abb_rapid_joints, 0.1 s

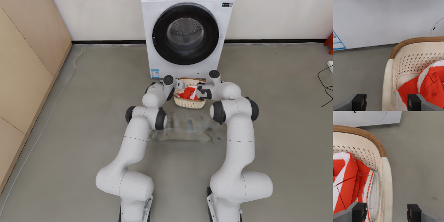R joints 1 55 -1 -82 -9 155 64, 775 -246 172, 30 -7 -95, -19 -98 1, 46. L joints -12 70 -2 -63 12 167 32, 828 41 173, 56 -11 -82, -18 -98 1, 46. Camera -200 39 1307, 57 4 -82, 2 -100 -3
T_ROB_R: MoveAbsJ [1.1,55.3,-0.7,-81.9,-9.2,154.7,64.2], vmax, fine, tool0;
T_ROB_R: g_MoveTo 45.6;
T_ROB_L: MoveAbsJ [-12.2,69.7,-1.8,-62.9,11.6,167.2,32.4], vmax, fine, tool0;
T_ROB_L: g_MoveTo 45.9;

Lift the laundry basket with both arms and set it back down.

T_ROB_R: MoveAbsJ [0.7,58.4,-0.5,-78.5,-9.0,156.0,63.9], vmax, fine, tool0;
T_ROB_R: g_MoveTo 31.7;
T_ROB_L: MoveAbsJ [-12.3,74.8,-2.3,-55.3,11.5,165.5,33.3], vmax, fine, tool0;
T_ROB_L: g_MoveTo 30.5;
